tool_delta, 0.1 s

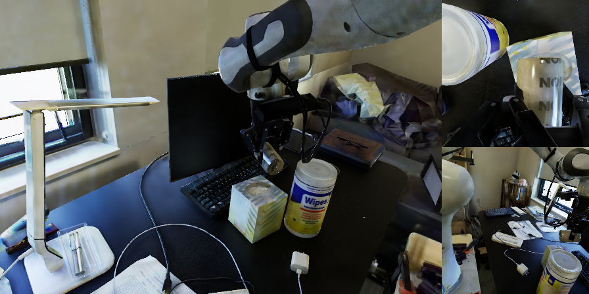R 152 380 650, 18 98 -3, -92 16 -35, 42. Camera 616, 3 48 88, 100 -7 0

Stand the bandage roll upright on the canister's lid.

R518474477513465527460
